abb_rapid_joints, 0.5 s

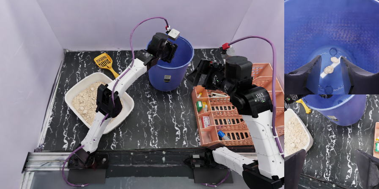R joints 19 60 88 -57 -2 25, 251 -194 375, 82 31 -48, 13 -92 -38, 86. L joints -40 139 142 -29 1 0, 509 -119 235, 68 -59 -43, -65 -76 2, 31. Camera -182 27 972, 51 1 -86, 0 -100 -1
T_ROB_R: MoveAbsJ [18.8,59.9,87.9,-56.7,-2.1,25.5], vmax, fine, tool0;
T_ROB_R: g_MoveTo 86.2;
T_ROB_L: MoveAbsJ [-39.6,138.6,142.0,-29.0,0.7,-0.2], vmax, fine, tool0;
T_ROB_L: g_MoveTo 31.4;

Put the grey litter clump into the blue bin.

T_ROB_L: MoveAbsJ [-39.7,139.1,143.7,-29.1,0.4,0.0], vmax, fine, tool0;
T_ROB_L: g_MoveTo 32.0;
